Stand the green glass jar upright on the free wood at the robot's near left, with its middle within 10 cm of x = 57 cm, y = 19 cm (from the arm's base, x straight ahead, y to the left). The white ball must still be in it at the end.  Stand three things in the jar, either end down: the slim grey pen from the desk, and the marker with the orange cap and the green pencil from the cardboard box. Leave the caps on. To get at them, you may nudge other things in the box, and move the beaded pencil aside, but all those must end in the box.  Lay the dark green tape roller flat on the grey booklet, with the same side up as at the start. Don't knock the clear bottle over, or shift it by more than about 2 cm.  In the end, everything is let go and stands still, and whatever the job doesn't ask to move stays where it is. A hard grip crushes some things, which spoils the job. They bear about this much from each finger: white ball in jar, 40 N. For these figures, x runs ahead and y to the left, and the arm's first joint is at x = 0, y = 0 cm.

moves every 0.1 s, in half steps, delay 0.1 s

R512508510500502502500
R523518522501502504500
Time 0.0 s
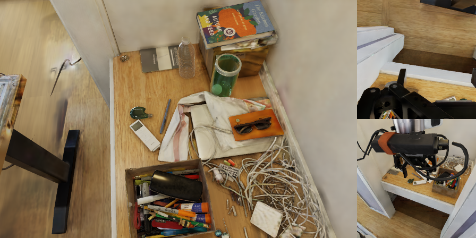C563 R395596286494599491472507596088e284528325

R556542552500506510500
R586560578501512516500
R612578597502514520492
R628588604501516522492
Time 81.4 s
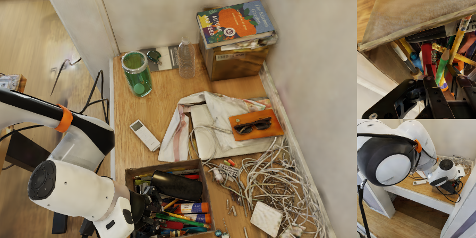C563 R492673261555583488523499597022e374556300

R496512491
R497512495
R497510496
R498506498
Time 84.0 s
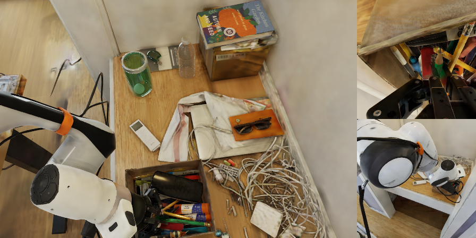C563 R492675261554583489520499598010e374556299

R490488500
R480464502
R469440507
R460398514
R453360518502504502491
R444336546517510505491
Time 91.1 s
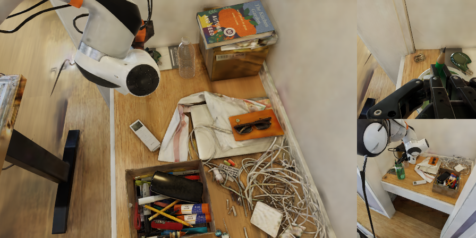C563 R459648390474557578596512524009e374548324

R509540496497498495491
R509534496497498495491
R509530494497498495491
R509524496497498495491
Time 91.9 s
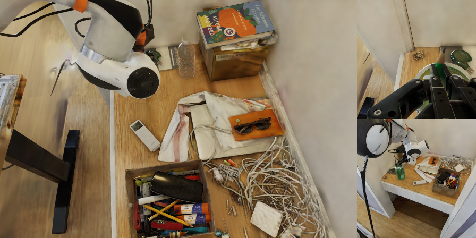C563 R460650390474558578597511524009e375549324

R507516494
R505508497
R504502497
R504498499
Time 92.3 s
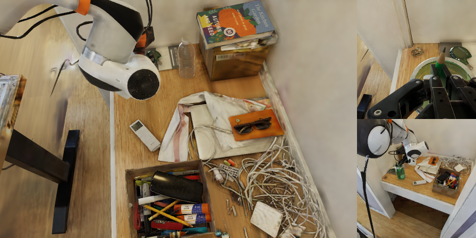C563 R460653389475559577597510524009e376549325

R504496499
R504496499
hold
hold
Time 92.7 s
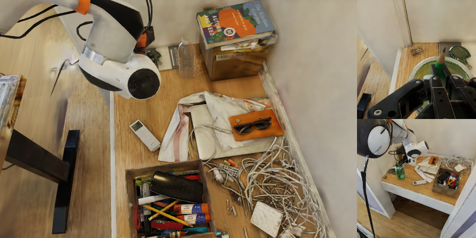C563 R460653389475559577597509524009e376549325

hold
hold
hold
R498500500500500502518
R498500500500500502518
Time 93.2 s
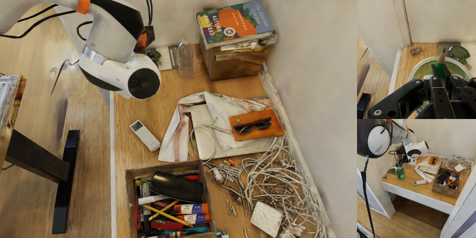C563 R461652389475559577597509524009e376549325

R498500500500500502518
R498498500500500502508
hold
hold
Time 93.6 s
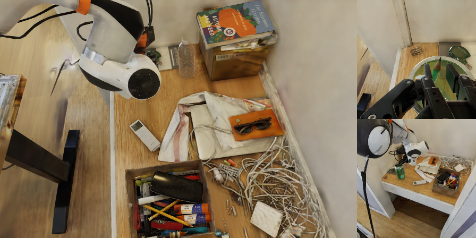C563 R461653389475559577597509524027e376549325

hold
hold
hold
hold
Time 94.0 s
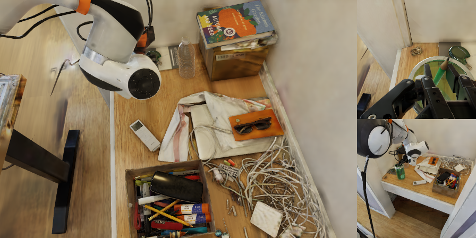C563 R460652389475559577596509525027e376549325

hold
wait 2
R501492496
R505482493
R508456480
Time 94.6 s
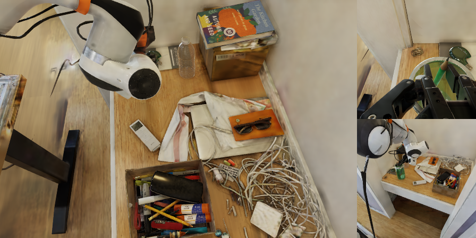C563 R461652389474559577596510525027e376549324

R511434467
R515412446498500498524
R518398431498500498524
R518396421500502498540
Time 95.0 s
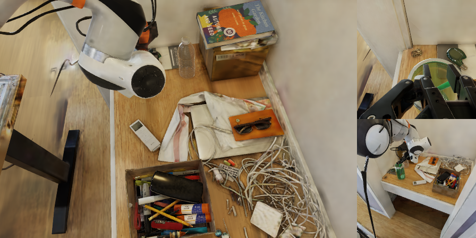C563 R463642384474559576596510525039e374548323

R518398419500502498533
R513422436500502500531
R509442453500500500522
R503468477500500500512
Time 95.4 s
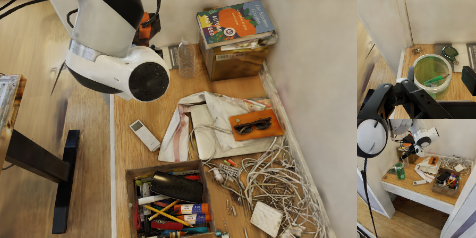C563 R467629373475559576596510524077e372546321

R500486490
R498494498
R496496499
R498496498
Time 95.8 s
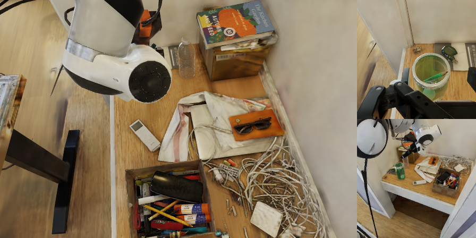C563 R467628371474559576596510524079e372546320

R498496498
R498496498
R498496498
R498496500
R498496500
R496496501
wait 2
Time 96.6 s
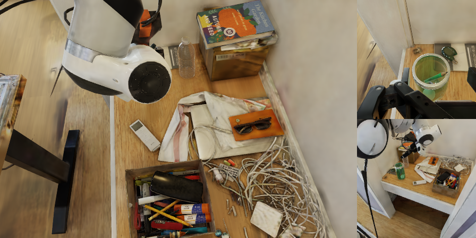C563 R467627371474559577596510524080e372546320

hold
hold
R496502501
hold
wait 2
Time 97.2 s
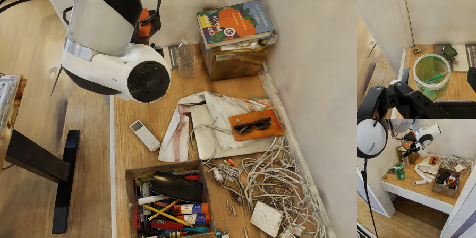C563 R466627372474559576596510525080e371545320

hold
hold
hold
hold
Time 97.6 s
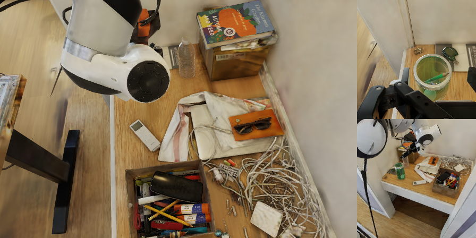C563 R466627372474559576596510525080e371545320

hold
hold
hold
hold
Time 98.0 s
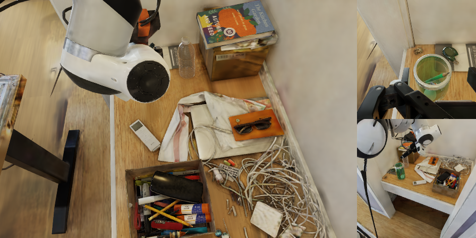C563 R466627372474559576596510525079e371545320

hold
hold
hold
hold
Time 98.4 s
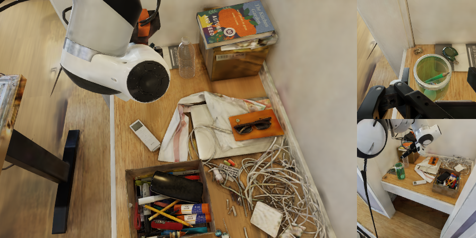C563 R466627372474559576596510525080e371545320

done
